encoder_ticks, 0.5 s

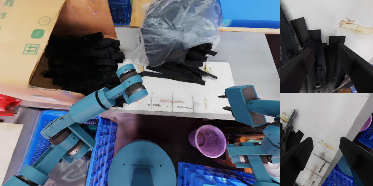R joints 152 -82 58 100 33 -133 -67, 513 -376 84, 31 -5 -95, -90 -35 -27, 51. L joints -148 -109 149 -60 -33 103 17, 578 73 28, 13 4 -99, -97 -20 -13, 40. Camera 376 11 633, 30 3 -95, 3 -100 -2
3772,1110,2713,3188,2424,531,1284,51,369,808,3740,1360,1672,3224,2238,40

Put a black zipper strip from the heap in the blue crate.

3772,1110,2713,3188,2424,531,1284,49,379,808,3744,1360,1680,3220,2239,39
